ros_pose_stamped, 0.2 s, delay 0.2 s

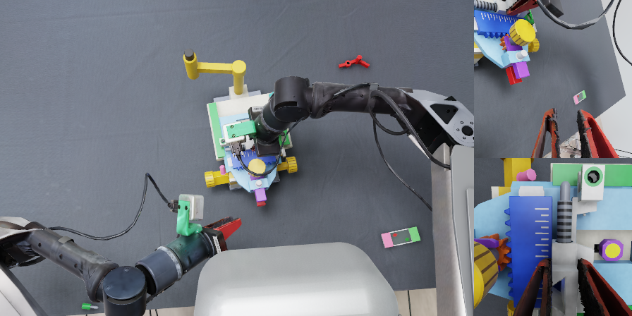R 442 -24 139, -2 26 -96, 100 8 0, 18. L 253 46 259, 44 -73 -53, -26 -66 70, 19. Camera 169 47 1035, 26 -3 -97, -10 -99 0
right_pose: {position: {x: 0.4418, y: -0.0240, z: 0.1392}, orientation: {x: -0.673, y: -0.727, z: -0.092, w: 0.096}}
right_gripper: {position: 0.0179}
left_pose: {position: {x: 0.2527, y: 0.0462, z: 0.2591}, orientation: {x: 0.873, y: -0.027, z: 0.263, w: 0.410}}
left_gripper: {position: 0.0189}

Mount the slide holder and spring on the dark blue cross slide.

right_pose: {position: {x: 0.4415, y: -0.0237, z: 0.1347}, orientation: {x: -0.673, y: -0.727, z: -0.095, w: 0.100}}
right_gripper: {position: 0.0153}
left_pose: {position: {x: 0.2526, y: 0.0460, z: 0.2592}, orientation: {x: 0.873, y: -0.027, z: 0.263, w: 0.410}}
left_gripper: {position: 0.0177}
